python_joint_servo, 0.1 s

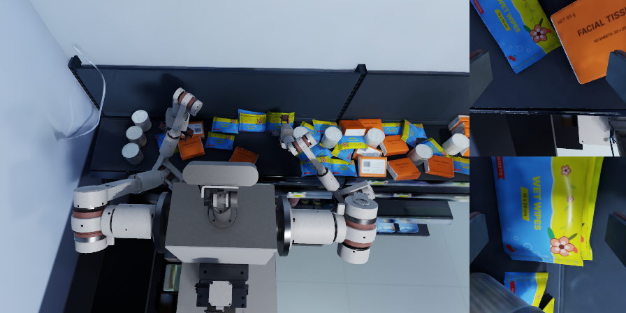R joints 134 -68 -123 -116 15 99 -51, 552 -239 71, 76 0 -64, 64 -1 76, 78. L joints -124 -108 127 -110 9 153 -24, 444 239 118, 5 22 -98, -13 -97 -22, 77. Camera -198 -33 1171, 47 1 -88, 3 -100 0
right.servo_j([2.346, -1.187, -2.151, -2.030, 0.262, 1.731, -0.886])
right.gripper.move(0.078)
left.servo_j([-2.165, -1.893, 2.219, -1.928, 0.162, 2.676, -0.418])
left.gripper.move(0.077)

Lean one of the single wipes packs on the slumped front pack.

left.servo_j([-2.186, -1.878, 2.277, -1.876, -0.042, 2.603, -0.301])
left.gripper.move(0.078)
